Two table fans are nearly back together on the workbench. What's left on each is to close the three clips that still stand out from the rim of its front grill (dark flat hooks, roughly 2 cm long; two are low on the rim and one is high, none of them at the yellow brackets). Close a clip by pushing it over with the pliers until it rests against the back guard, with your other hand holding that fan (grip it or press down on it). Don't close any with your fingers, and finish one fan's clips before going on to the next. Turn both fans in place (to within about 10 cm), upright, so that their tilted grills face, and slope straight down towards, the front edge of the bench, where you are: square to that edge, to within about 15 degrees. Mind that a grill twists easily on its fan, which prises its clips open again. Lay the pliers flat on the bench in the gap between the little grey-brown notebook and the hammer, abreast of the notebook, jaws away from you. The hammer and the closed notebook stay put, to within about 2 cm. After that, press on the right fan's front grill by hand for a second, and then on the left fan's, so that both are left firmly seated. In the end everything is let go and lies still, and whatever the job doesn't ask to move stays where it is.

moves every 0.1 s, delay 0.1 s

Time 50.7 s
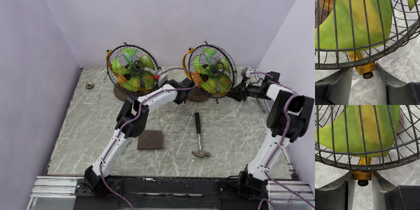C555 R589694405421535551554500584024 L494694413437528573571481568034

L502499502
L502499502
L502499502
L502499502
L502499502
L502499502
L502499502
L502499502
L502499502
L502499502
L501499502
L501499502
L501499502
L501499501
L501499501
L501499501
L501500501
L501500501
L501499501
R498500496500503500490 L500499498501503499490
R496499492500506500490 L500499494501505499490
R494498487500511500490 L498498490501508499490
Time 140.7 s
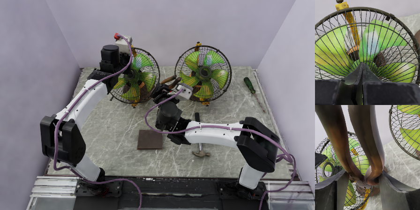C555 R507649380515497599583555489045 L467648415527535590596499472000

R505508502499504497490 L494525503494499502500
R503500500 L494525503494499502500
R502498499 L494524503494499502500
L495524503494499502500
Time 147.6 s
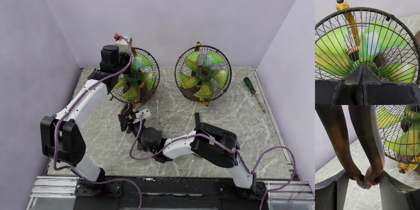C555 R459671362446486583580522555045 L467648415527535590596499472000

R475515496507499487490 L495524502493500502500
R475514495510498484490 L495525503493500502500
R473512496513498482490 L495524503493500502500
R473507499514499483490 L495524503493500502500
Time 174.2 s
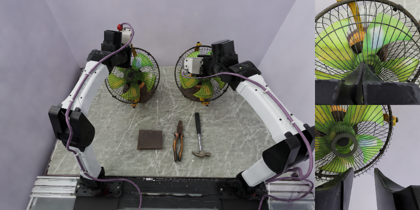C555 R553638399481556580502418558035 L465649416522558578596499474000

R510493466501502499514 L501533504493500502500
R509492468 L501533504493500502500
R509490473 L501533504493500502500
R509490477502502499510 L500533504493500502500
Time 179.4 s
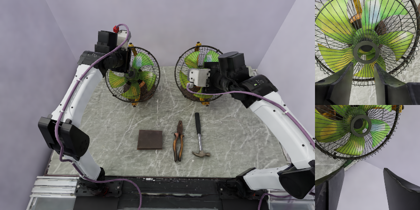C555 R557636382484556581502418557062 L463642403522562576596499473032

L499480460502499499520
L499479461503499499520
L499475462505499498514
L499471465506499498500
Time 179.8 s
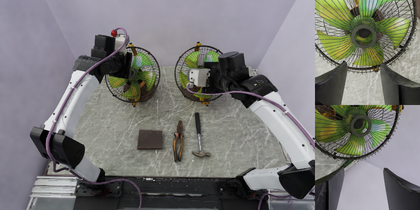C555 R557636382484556581502418557062 L462643394521564574596499473052

L500471470507499497500
L500474475506499498510
L500478477505499498510
L500478479505499498507
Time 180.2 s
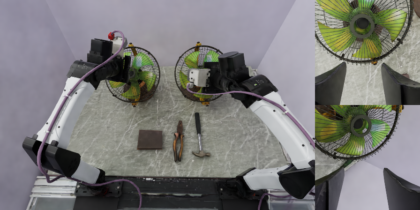C555 R557636382484556581502418557062 L461641388522563575596500473058

L500478478505499498500
L500477478506499498500
L500476479506499498500
L500476482506499498500
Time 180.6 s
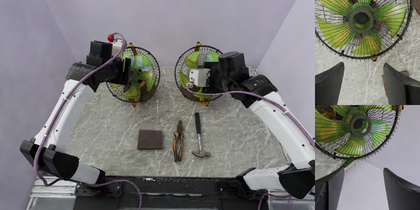C555 R557636382484556581502418557062 L461641385521563575596500473061

L500477485506499497500
L500478487505499497500
L500479488505499498500
L500477488506499498500
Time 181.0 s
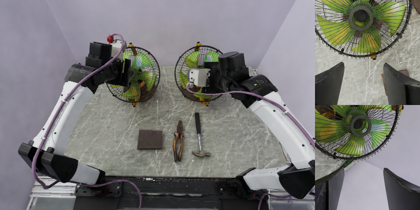C555 R557636382484556581502418557062 L461640384521563575596500473061

L501477488506499498500
L500478490506500498500
L500482494505500498500
L499489498
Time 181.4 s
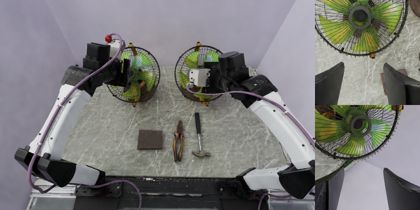C555 R557636382484556581502418557062 L461637381522560577596499473061

L501495502
L500497503
L500497503
L500497503
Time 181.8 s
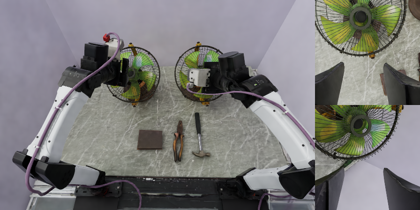C555 R557636382484556581502418557062 L461635380522559578596499473061

L501499502
L502501502
L502503502
L501503502
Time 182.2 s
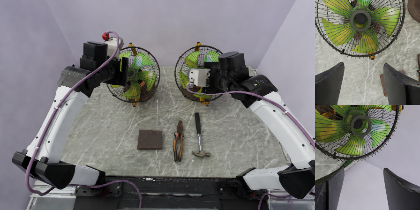C555 R557636382484556581502418557062 L461634381522558578596499473061

L500503502
L500502501
hold
hold
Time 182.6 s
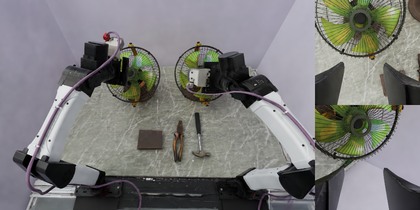C555 R557636382484556581502418557062 L461635381522559578596499473061

hold
hold
hold
hold
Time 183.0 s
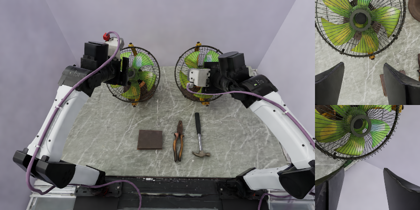C555 R557636382484556581502418557062 L461635381522559578596499473061

hold
hold
hold
hold
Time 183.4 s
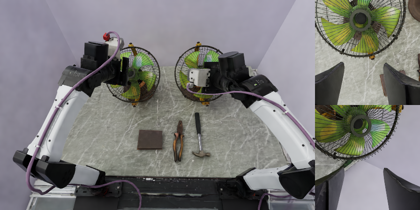C555 R557636382484556581502418557062 L461635381522559578596499473061

hold
hold
hold
hold
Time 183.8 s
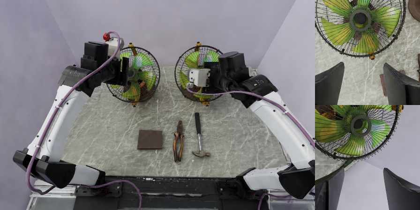C555 R557636382484556581502418557062 L461635381522559578596499473061

done
